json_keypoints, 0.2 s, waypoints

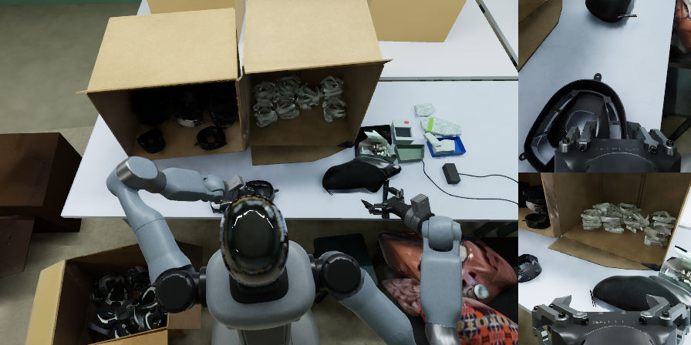R 306 -451 259, 76 30 -57, 38 -92 3, 103. L 443 -52 26, 11 -66 -74, -98 -17 0, 42. Camera -189 -1 1303, 52 -4 -85, -11 -99 -2
{"right": {"points": [214.6, -486.4, 328.0, 282.7, -393.7, 257.6, 329.8, -507.5, 261.2]}, "left": {"points": [428.8, 26.5, 115.0, 412.1, -57.8, 25.8, 473.1, -47.1, 25.6]}}

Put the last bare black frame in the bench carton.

{"left": {"points": [428.9, 26.4, 114.9, 420.6, -56.3, 25.6, 464.6, -48.6, 25.5]}}
